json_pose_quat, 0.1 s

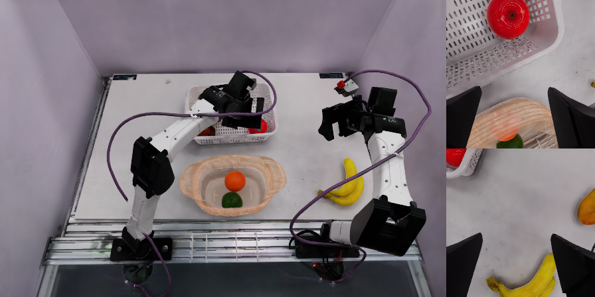R 340 -326 218, 69 32 -65, 41 -91 -1, 84. L 373 -56 176, 40 -41 -82, -32 -90 29, 84. Camera -172 19 959, 50 1 -86, -1 -100 -2
{"right": {"position": [0.340, -0.326, 0.218], "rotation": [0.091, -0.888, -0.191, -0.407], "gripper": 0.084}, "left": {"position": [0.373, -0.056, 0.176], "rotation": [0.185, 0.946, -0.122, 0.238], "gripper": 0.084}}

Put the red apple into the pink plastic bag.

{"right": {"rotation": [0.091, -0.888, -0.192, -0.407]}, "left": {"position": [0.413, -0.068, 0.169], "rotation": [0.234, 0.927, -0.153, 0.249]}}
